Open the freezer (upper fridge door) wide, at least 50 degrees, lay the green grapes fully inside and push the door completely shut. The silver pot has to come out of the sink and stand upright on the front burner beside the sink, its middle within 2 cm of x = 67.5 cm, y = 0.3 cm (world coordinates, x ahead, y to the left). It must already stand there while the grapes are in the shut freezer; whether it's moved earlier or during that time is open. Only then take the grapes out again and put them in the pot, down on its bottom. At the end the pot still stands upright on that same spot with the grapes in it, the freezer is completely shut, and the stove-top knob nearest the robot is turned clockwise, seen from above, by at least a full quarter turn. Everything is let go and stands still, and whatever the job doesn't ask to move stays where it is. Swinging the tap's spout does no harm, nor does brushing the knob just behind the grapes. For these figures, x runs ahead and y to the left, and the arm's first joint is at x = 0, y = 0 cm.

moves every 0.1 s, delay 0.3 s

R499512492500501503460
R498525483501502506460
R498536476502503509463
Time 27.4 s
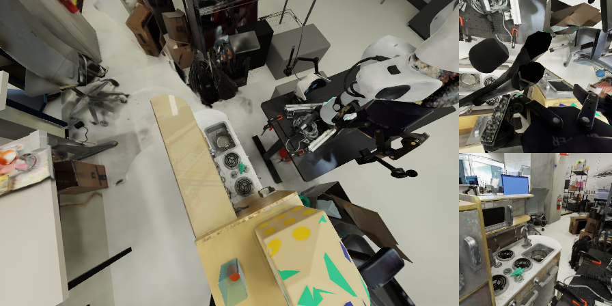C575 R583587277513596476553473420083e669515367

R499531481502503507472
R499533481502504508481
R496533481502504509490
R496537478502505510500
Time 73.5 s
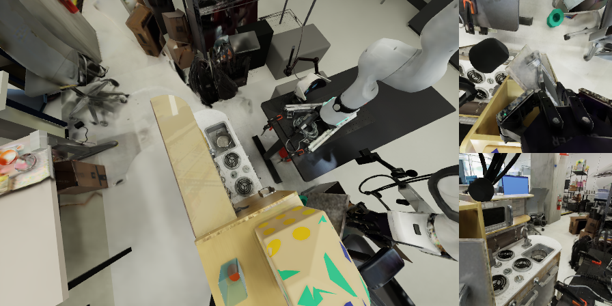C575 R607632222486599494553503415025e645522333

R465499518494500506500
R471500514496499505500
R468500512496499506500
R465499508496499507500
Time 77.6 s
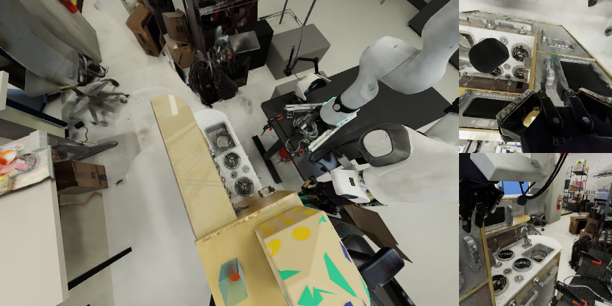C575 R570633242466593483557505418026e643519342

R497523545509477500500
R491528545509475501500
R495521534506482500500
R494523531506482500500
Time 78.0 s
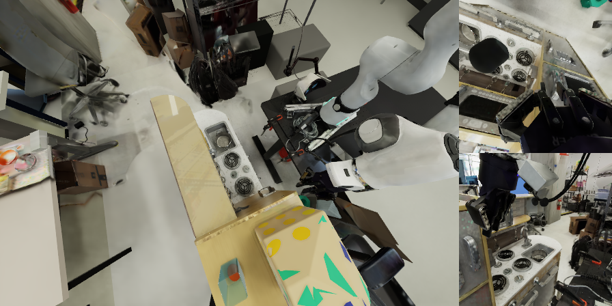C575 R571637252469594484571512431026e646517346

R493525530507480500500
R496520524505484500500
R493523527506482501500
R491526529507479501500
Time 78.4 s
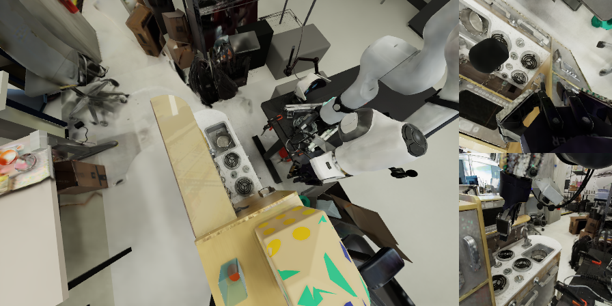C575 R567644261471595486584518449026e643518346

R494521525506483501500
R492523527506482501500
R490526529507479502500
R494519524505483501500
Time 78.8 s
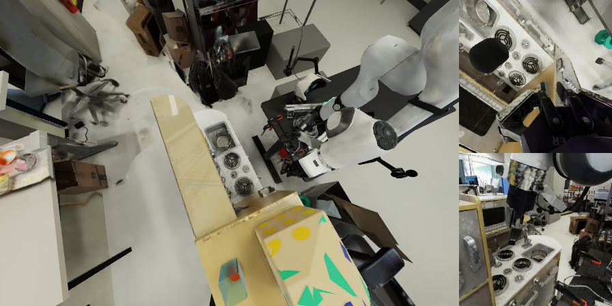C575 R563651268473595487592522466026e639519345

R492523525506481501500
R490525526506478501500
R487529526507475501500
R485532526507473501500
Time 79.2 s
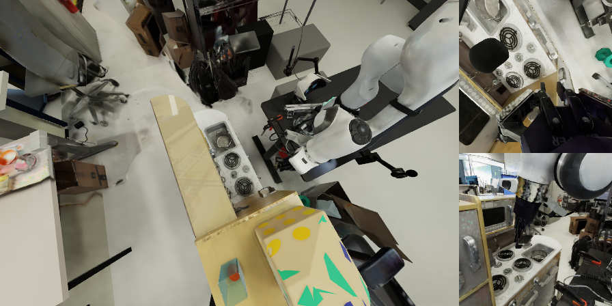C575 R558658274474596488596524484026e633522344

R483534523507473501500
R482534519507472500500
R482534515507472500500
R482533512507472499500
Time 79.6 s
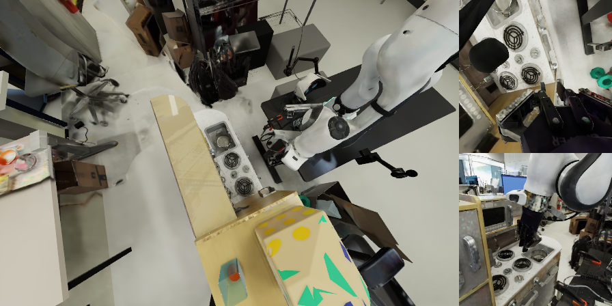C575 R554667281476596489596525509026e626525343

R483533508506471499500
R484533505506471498500
R484533503506471497500
R485533502506472497500
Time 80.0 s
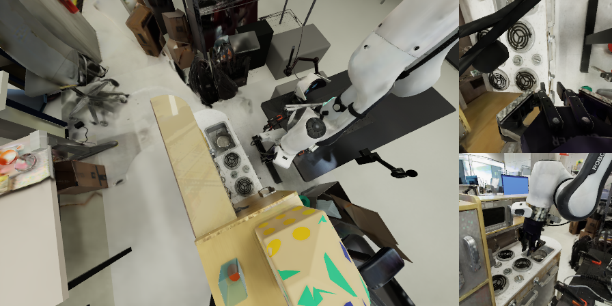C575 R548677287479597490590523538026e616531343

R485533501506472496500
R485533499506472496500
R486533497507472496500
R486533496507471496500
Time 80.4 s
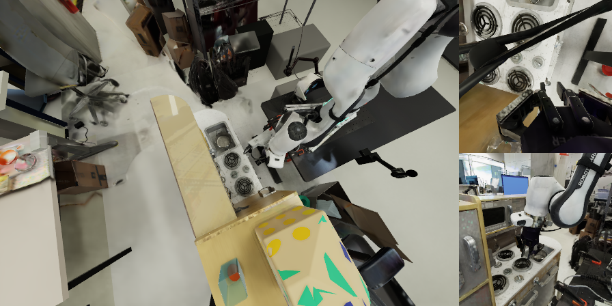C575 R543688289484598490576518563026e605539345

R487533494506471496500
R487533493506471495500
R486534494506471495500
R486534494506471496500
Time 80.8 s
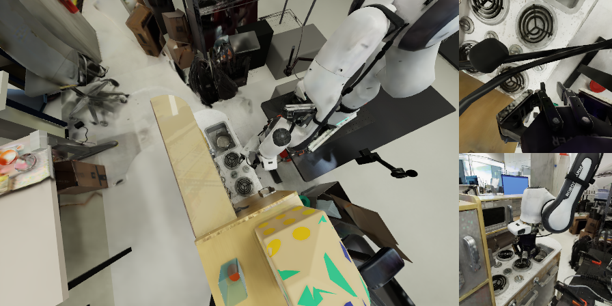C575 R539696289489599492559513580026e597547347

R486535493505471496500
R487535493505472496500
R491526494504480497500
R494524495503485497500
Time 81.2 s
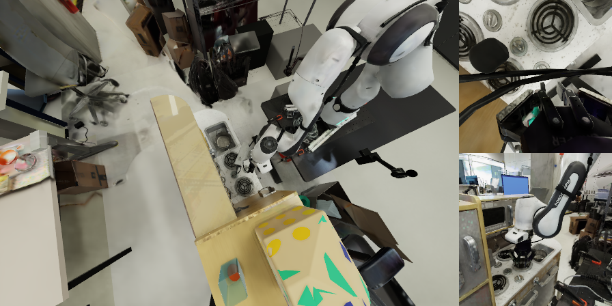C575 R533707287495600496530505595026e589559348

R497521496502488498500
R499519497502490498500
R501513497502492498500
R502511498502495498500
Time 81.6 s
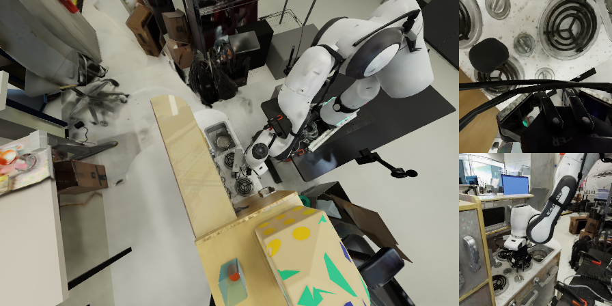C575 R530716286498600498512502599026e585569347

R503508498502496499500
R504507498502497499500
R505507498502497499500
R505507498502497499500
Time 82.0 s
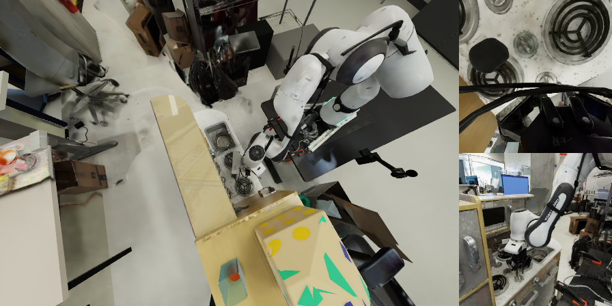C575 R529722286499600498506502600026e583574347

R504508498502497500500
R504506499503497500500
R504503499503498500500
R503500499502498500500
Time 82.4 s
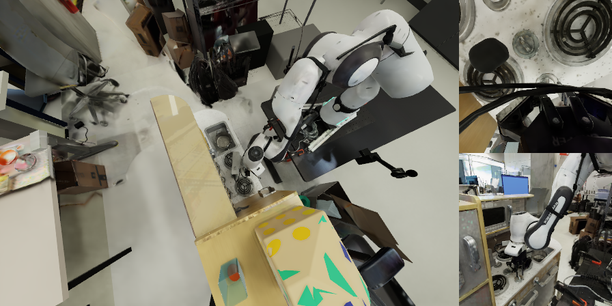C575 R529725286500600498506502600026e583576347

R503498500502498500500
R503497500502498500500
R504497501502498500500
R504497501502498500500
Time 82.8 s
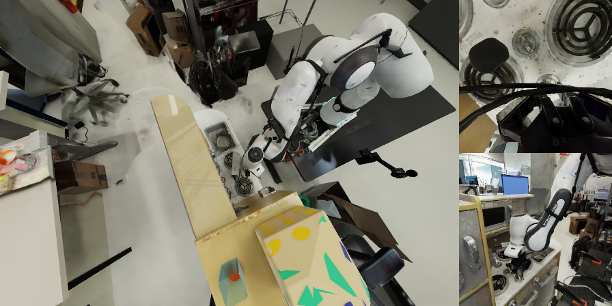C575 R529726285500600498506502600026e582578346

R503497501
R502496502
R502496502
R501496503
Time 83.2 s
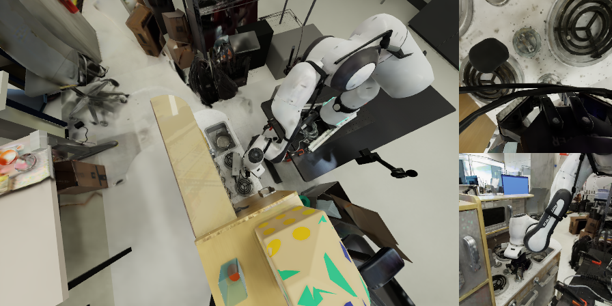C575 R529727285500600499504501600026e583578345

R502497502
R503497502
R504499501
R504499501
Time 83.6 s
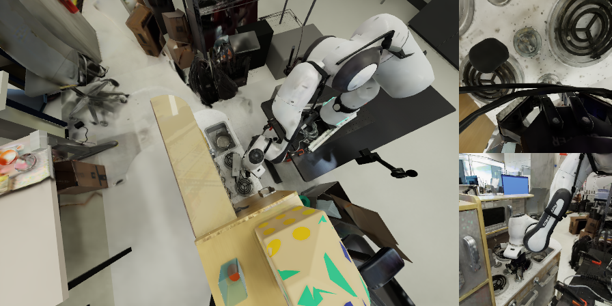C575 R529726285499600500503500600026e583578345

R503500500
hold
hold
hold
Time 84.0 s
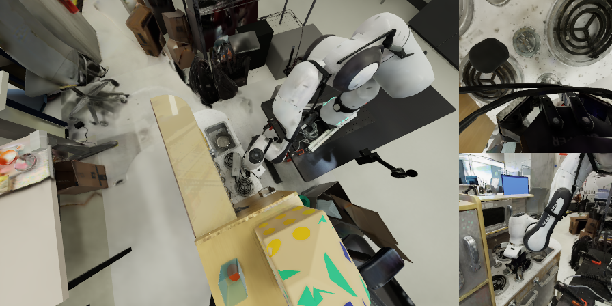C575 R529726286500600500504500600026e583577345

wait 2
R500502499500500500494
R500503498500500500494
R500503498500500500476
R500503498500500500480
R500503499500500500483
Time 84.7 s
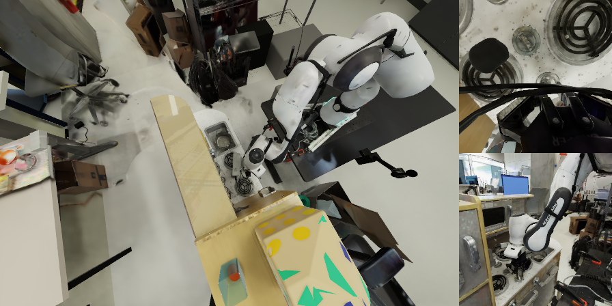C575 R530726286500600500504500600022e583577345

R500504502501500500491
R500504502501500500491
R500504502501500500491
R500504502
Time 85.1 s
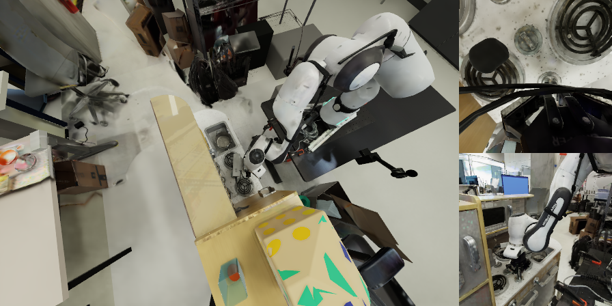C575 R530726285500600500503500600009e583577344

R500504502
R500504502
R500504502
R500504502501519500491
R500504502500539500491
R500504502500554500491
R500504502501561501491
R500504502501564501491
R500504502500565501491
R500504502500566502491
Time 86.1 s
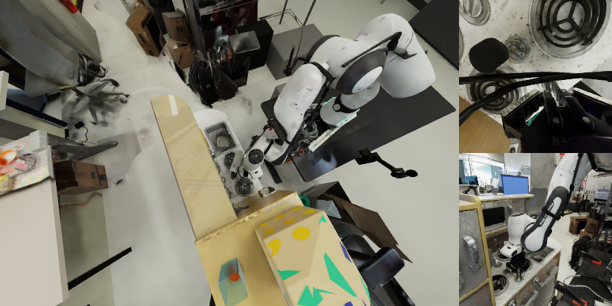C575 R530726285501600500539500592009e584576341

R500504502500566502491
R500504502500566502491
R500504502500566502491
R501504502500566502491
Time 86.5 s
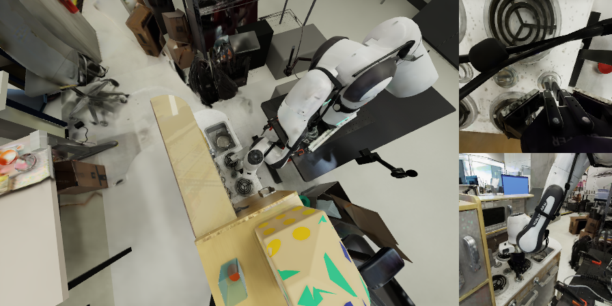C575 R530726284501600501587498548009e587574334

R501504502500566502491
R501504502500566502491
R501504502500565502491
R501504502500565502491
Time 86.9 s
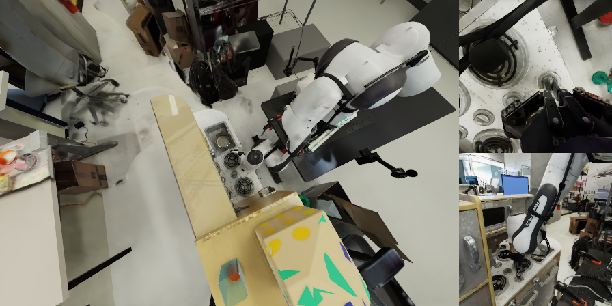C575 R530726284502600501598499483009e590573328

R501504502500566502491
R501503502500553502491
R502502502500541502491
R502502502500525502491
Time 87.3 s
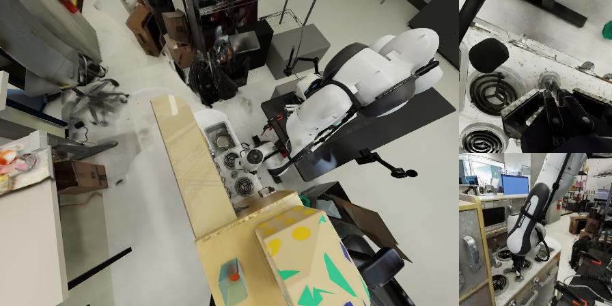C575 R530726284502600501566499425009e594573322

R502502502500514501491
R502502502500507501491
R502502502500504501491
R502502502500503501491
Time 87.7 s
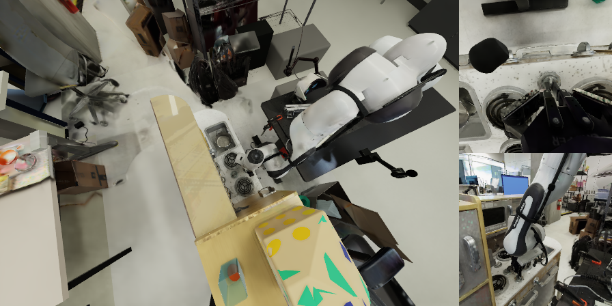C575 R529726284501600501533500405009e596573318

R502502502
R502502502
R502502502
R502502502
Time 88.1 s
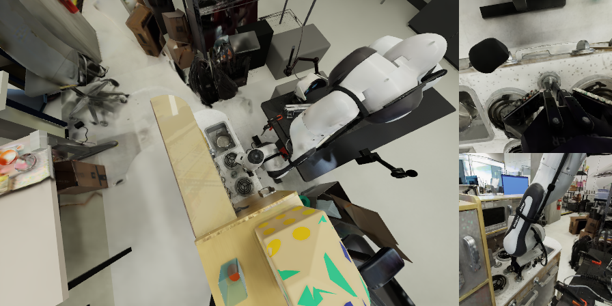C575 R529726284501600501529500404009e597573318

R502502502500500500519
R502502502500500499519
R502502502500500499519
R500500498500500500511
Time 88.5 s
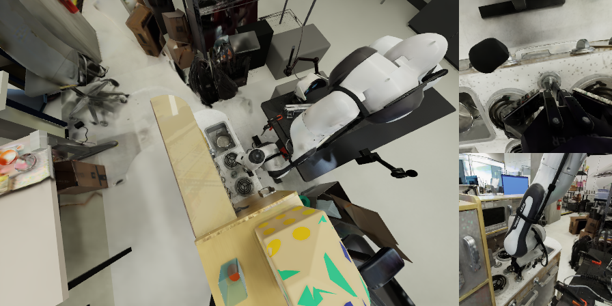C575 R529726284500600500528500404009e597573317

R498499495
R498499495
R498499495
R498499495
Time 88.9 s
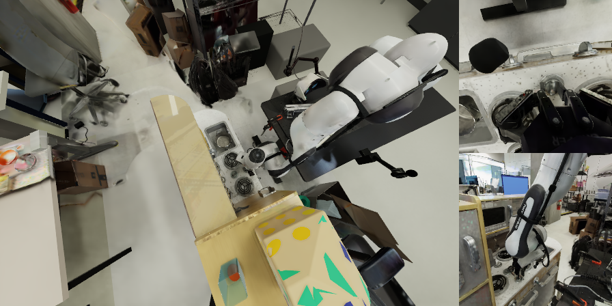C575 R530726286500600501527501404028e597573318

R498499495
R499499496
hold
hold
R497479506
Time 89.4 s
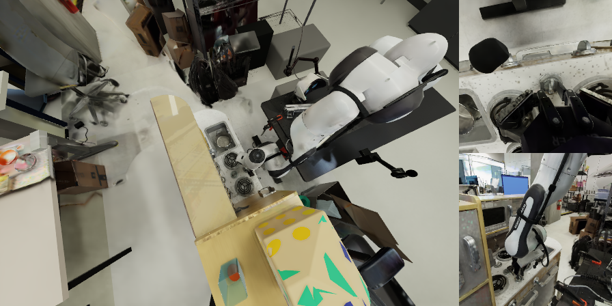C575 R530726285500600501527501404028e597573317

R494458512500501499500
R488459526500503499500
R486467539499506498500
R486480550499507498500
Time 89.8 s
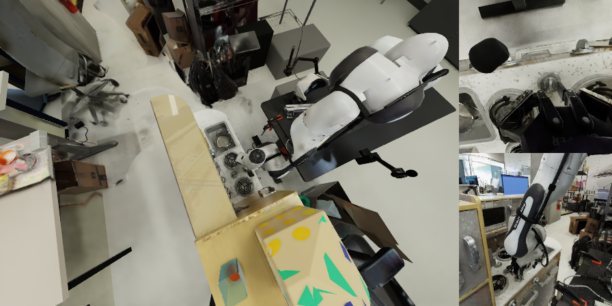C575 R529725284499600500527500404028e597572318

R494492541500505497500
R495498539499504497500
R493501536499504497500
R489501539498505498500
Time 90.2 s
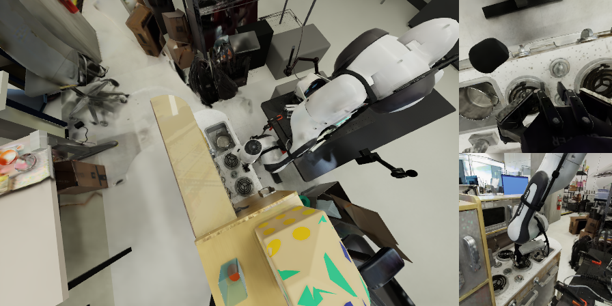C575 R522716293498600500521500402028e596566323

R492501530498504498500
R490502533498504498500
R488504533498504498500
R484505537497505498500
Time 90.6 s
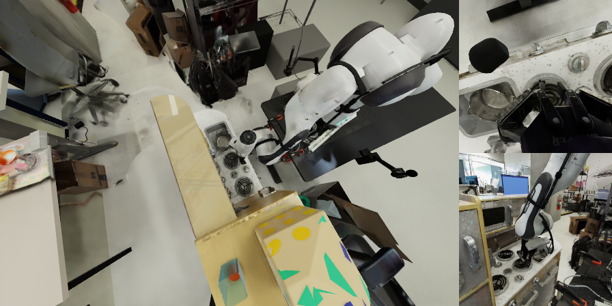C575 R517716304498600500514500401028e593566328

R487505529498504498500
R484507530497504498500
R482508531497505498500
R479509535497505498500
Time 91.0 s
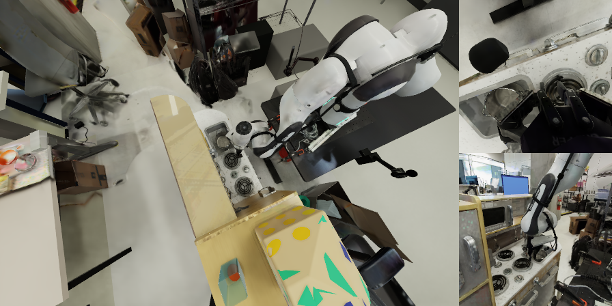C575 R514716313498600499509499400028e591566332

R483509527497504499500
R482509529497504499500
R481509531497504499500
R479509534497505498500
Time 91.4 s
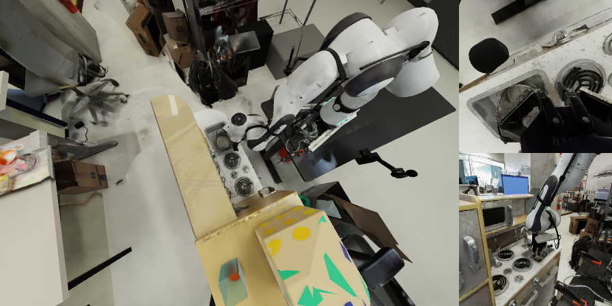C575 R508717325499600498501498400028e588568338

R483508527497504498500
R481509530497504499500
R480510532497504499500
R479510533497505499500
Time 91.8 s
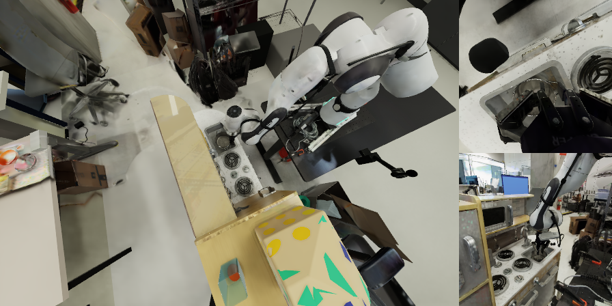C575 R503718335499600497495497400028e585570343

R482509528498504499500
R483509525498503499500
R485509521498502499500
R487508518498502499500
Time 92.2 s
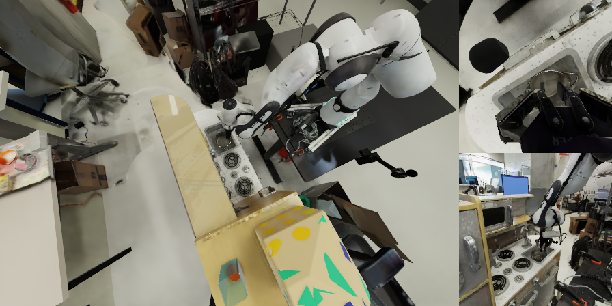C575 R498719344498600496488496401028e583574348

R488508516
R490507514498501499500
R492507512
R493507511498501499500
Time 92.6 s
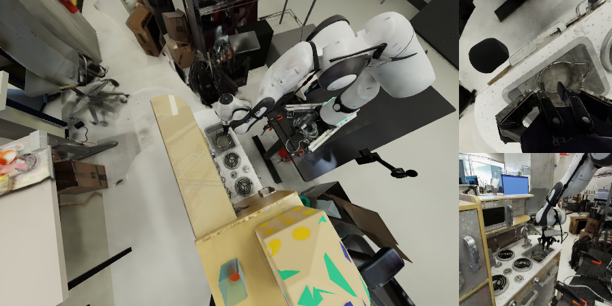C575 R493720351498600496484495401028e582577352

R494506510
R494506510
R494506510498500499500
R496506507
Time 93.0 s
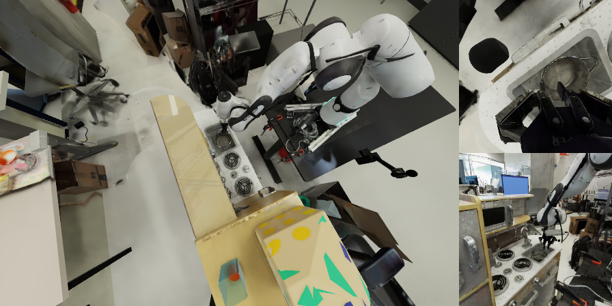C575 R491720355498600495482495402028e581579354

R497505505
R499505503
R499505502
R500505501
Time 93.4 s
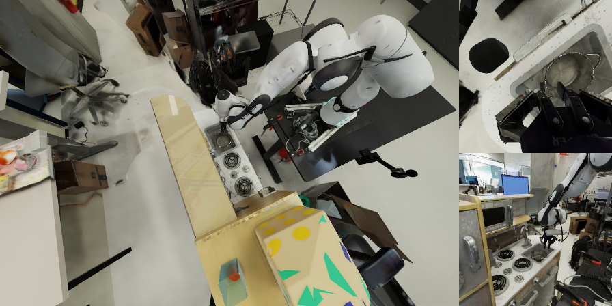C575 R490721357498600495481495402028e581580355

R500505502
R500504502
R499503502
hold
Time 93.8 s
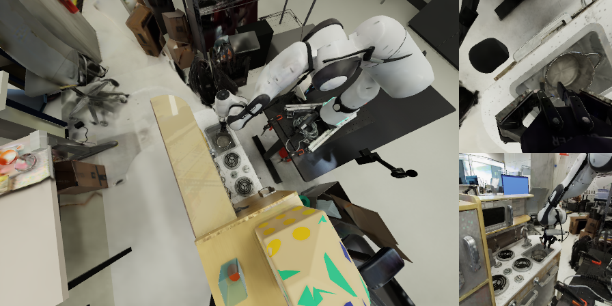C575 R490721357499600494481494402028e581580355

hold
hold
hold
hold
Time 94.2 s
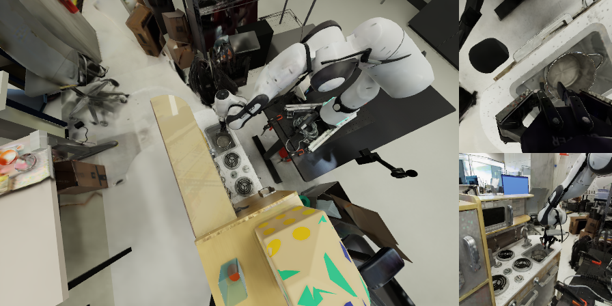C575 R490722357499600494481493402028e580582355

hold
R500514500500499500500
R498529500500497500500
R496543500500495500500
R495541500500495501500
R494536499499497501500
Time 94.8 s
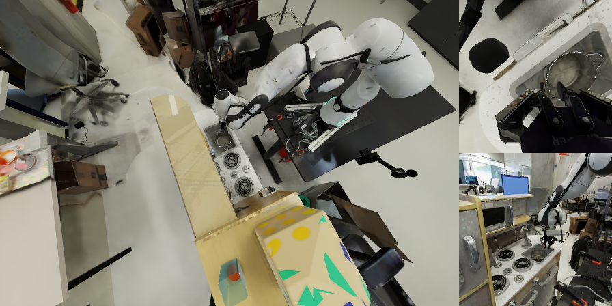C575 R489722357499600493482493402028e580582355

R492528499
R491517498
R492510498
R493505498500500501472
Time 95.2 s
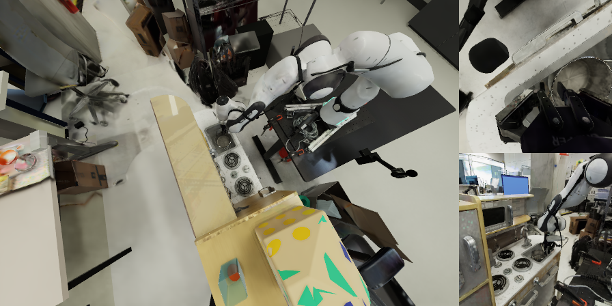C575 R490734358501600494486494401028e579592356

R495502498500500501472
R496501498500500501475
R498501499500500500484
R499501499500500500493
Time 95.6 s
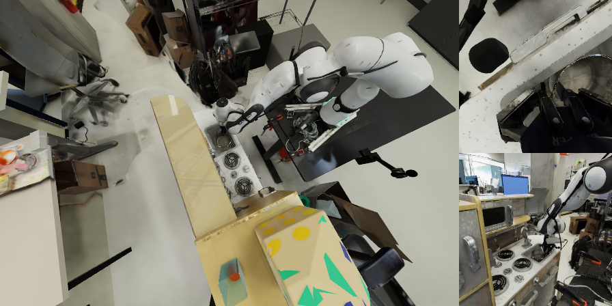C575 R489738358500600494486494401020e579597356

R499501499500500500494
R499501500500500500494
R500501500500500500494
hold
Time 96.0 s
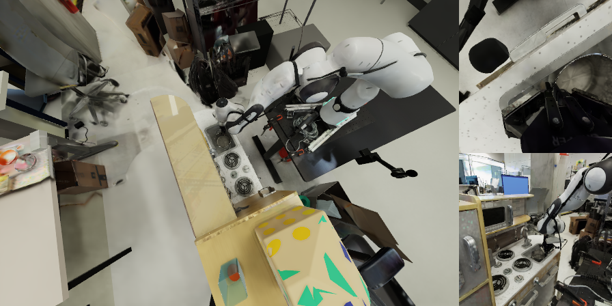C575 R488738357500600493487493401006e579597356

hold
hold
hold
R500482501
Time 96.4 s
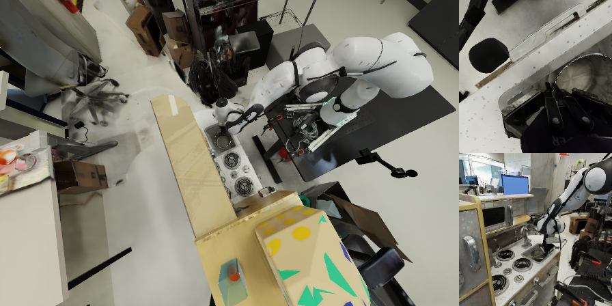C575 R488738357499600493487493401006e579598356

R500464501
R501446501
R504431501
R509424501
